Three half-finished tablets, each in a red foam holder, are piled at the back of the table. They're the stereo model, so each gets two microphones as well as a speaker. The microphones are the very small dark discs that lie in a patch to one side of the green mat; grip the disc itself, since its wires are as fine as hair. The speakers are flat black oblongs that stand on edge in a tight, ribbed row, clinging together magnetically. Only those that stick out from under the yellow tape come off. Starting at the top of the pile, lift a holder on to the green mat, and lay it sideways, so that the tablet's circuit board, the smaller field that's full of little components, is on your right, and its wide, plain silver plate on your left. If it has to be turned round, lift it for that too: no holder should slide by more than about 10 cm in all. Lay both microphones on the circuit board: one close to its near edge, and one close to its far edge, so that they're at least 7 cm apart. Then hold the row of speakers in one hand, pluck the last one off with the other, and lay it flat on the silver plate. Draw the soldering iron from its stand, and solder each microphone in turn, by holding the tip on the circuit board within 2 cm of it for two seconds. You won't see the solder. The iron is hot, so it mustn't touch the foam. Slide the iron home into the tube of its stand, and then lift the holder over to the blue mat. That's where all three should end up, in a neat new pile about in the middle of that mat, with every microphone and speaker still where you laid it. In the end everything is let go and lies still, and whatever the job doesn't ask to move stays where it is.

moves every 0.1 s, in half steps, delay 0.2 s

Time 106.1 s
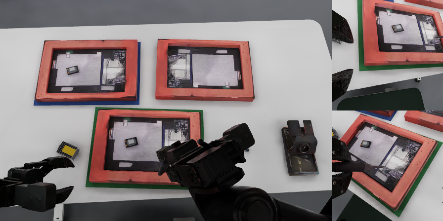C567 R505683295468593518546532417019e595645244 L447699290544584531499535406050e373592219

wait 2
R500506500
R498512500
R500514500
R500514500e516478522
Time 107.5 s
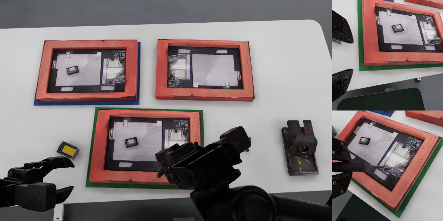C567 R505687295468593518547532418019e599639250 L447699290544584531499535406050e373592219

R502506502e509482516
R502506500e510478521
R500500500
hold
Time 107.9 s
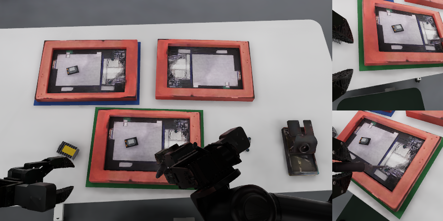C567 R504688295467593518547532418019e599637252 L447699290544584531499535406050e373592219

hold
hold
R500502500
R500504500
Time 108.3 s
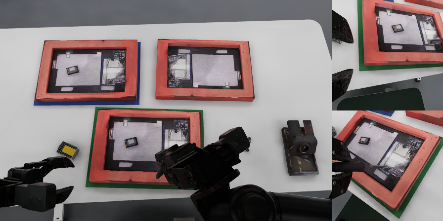C567 R504688295468593518547532418019e600636253 L447699290544584531499535406050e373592219

R500504500
Re505492505
Re505492503
hold
R503502503
R503502503
hold
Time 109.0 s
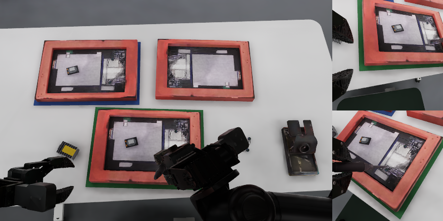C567 R504688294468593518547532418019e600636254 L447699290544584531499535406050e373592219

hold
hold
hold
hold
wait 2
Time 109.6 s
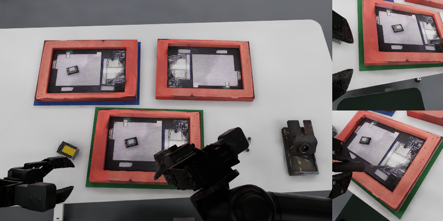C567 R504688294467593518547532418019e600636254 L447699290544584531499535406050e373592219

hold
hold
hold
hold
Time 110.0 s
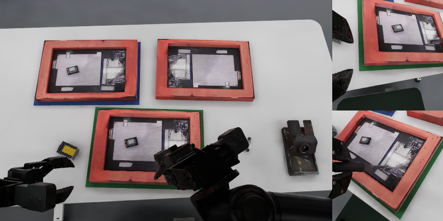C567 R504688294467593518547532418019e600636254 L447699290544584531499535406050e373592219

hold
hold
hold
hold
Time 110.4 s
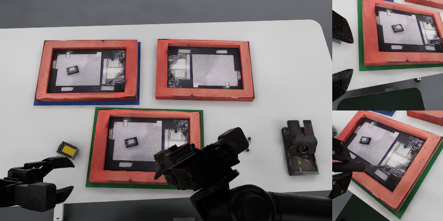C567 R504688294467593518547532418019e600636254 L447699290544584531499535406050e373592219

hold
hold
hold
hold
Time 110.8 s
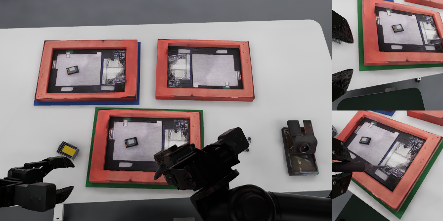C567 R504688294467593518547532418019e600636254 L447699290544584531499535406050e373592219

hold
hold
hold
R504480509
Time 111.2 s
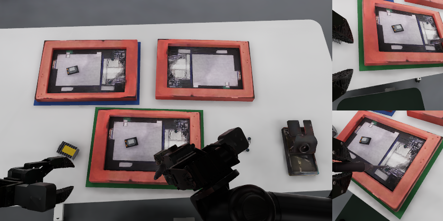C567 R504688294467593518547532418019e600635254 L447699290544584531499535406050e373592219

R507460516500502502490
R514462558
R521474597e514464528
R525496592e513468523
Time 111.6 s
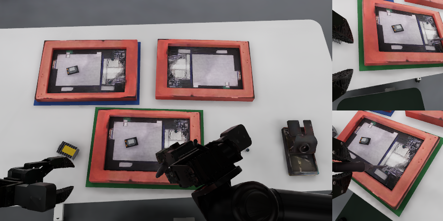C567 R505685297467593515547530417019e601634256 L447699290544584531499535406050e373592219

R518506566
R504514528
R501512515
R495508505
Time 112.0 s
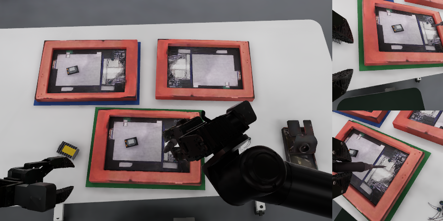C567 R509687310468593517546531417019e602630258 L447699290544584531499535406050e373592219

R496506501
R496502501
hold
hold
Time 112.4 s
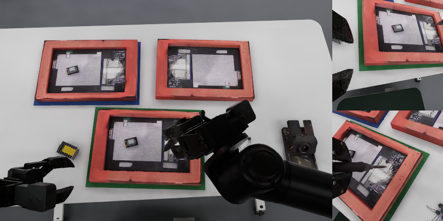C567 R509688310467593518546532417019e602630258 L447699290544584531499535406050e373592219

hold
hold
hold
hold
hold
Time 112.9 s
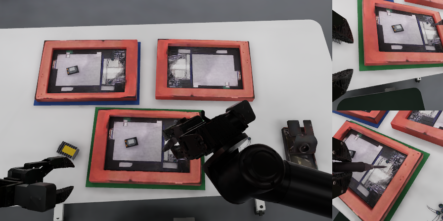C567 R509688310467593517546532417019e602630258 L447699290544584531499535406050e373592219

hold
hold
hold
hold
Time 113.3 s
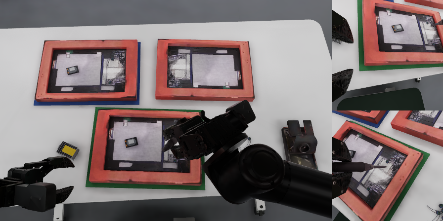C567 R509688310467593517546532417019e602630258 L447699290544584531499535406050e373592219

hold
hold
hold
hold
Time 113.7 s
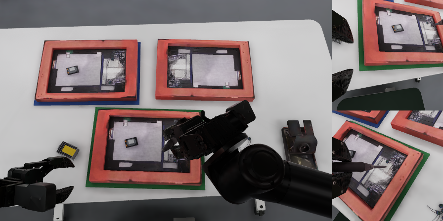C567 R509688310467593517546532417019e602630258 L447699290544584531499535406050e373592219

hold
hold
hold
hold
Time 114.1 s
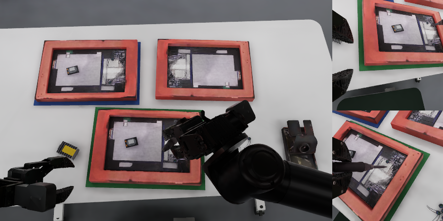C567 R509688310467593517546532417019e602630258 L447699290544584531499535406050e373592219

hold
hold
hold
hold
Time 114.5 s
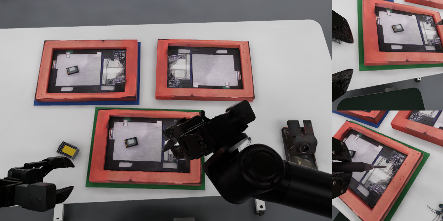C567 R509688310467593517546532417019e602630258 L447699290544584531499535406050e373592218

R502476500 L524500501
R504450501 L549500503
R550452487510490500490 L598494510
R596466474519482498490 L624492514
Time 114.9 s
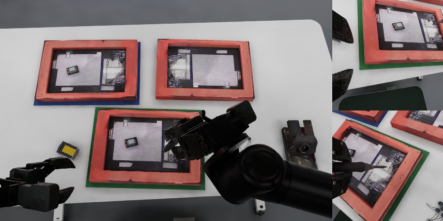C567 R510686309468593516546530417019e606628255 L450700289543585530498534406050e376603215

R638494461520482494490 L651488513501500494500
R641500458520480494490 L651488513
R647504455518480494490 L641488511503504495500
R647504457518482494490 L625490508
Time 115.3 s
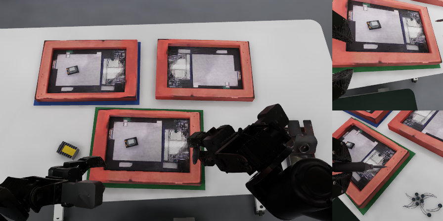C567 R534682301465590525560542432019e625608239 L478700292543585530499534406050e390632215

R650506460518482492490 L583496506
R649506458517482489490 L557498503
R651512458517482489490 L524500503
R648514453514482491490 L510500500
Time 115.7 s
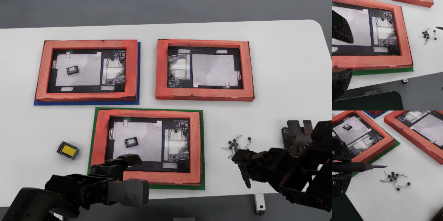C567 R558682295463587533569549446019e634584223 L493699293544584530498535406050e400643221

R650516454514482493490e481400467
R647514457514482493490e480420481
R634516458512484492490
R617514465512488494490
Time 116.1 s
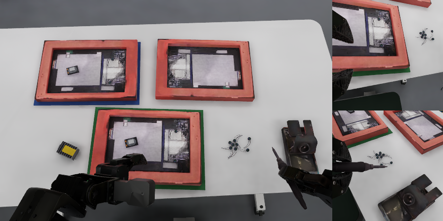C567 R586684288461584538578552465019e633565214 L494699293545584530498535406050e402645223

R582512471507492497490
R556508480503494497490
R523504491
R505502495
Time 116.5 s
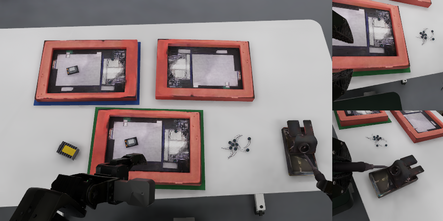C567 R604685284461582541582552474019e631559213 L494699293544584530498535406050e402645223

R495502495
R493502496
R495502497
R495500497
R495500497
R496500499
hold
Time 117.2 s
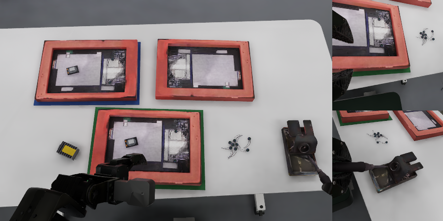C567 R605686283461583540582551474019e631559213 L494699293544584530498535406050e402645223

hold
R497506512504504501490
R493514521507510504490
R491516521505510503490
R492516517503506505490
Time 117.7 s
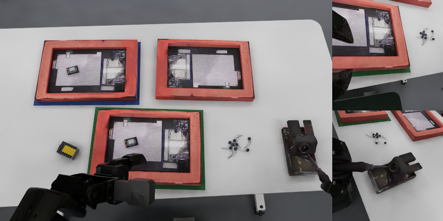C567 R604687285462581545580553473019e632561213 L494699293544584530498535406050e402645223

R496510518501504504490
R499508514
R499506514501502504490
R500502518
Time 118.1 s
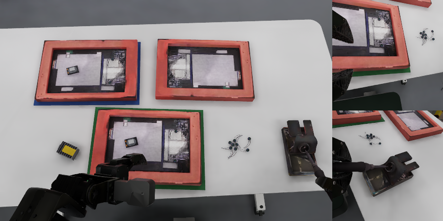C567 R604690287461580546578555470019e633564214 L494699293544584530498535406050e402645223

R500502518501502504490
R498502520
R497500522502502502490
R498500520501502504490
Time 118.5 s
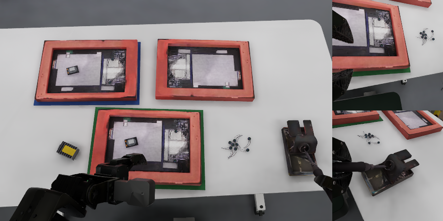C567 R604691289459579546576557469019e633567215 L494699293544584530498535406050e402645223

R499498514
R499496512
R500494510
R500494510
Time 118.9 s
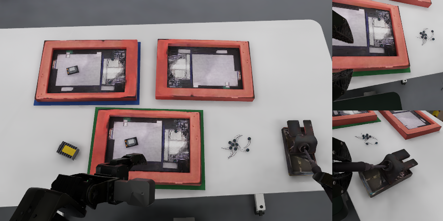C567 R603692290459578546575558468019e634568215 L494699293544584530498535406050e402645223

R500494508
R498494508
R499496506
R499498504
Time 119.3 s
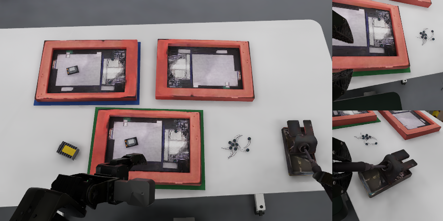C567 R603692291458578547575559468019e634568215 L494699293544584530498535406050e402645223

hold
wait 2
R498508516
R499516531502500498490
R498522536
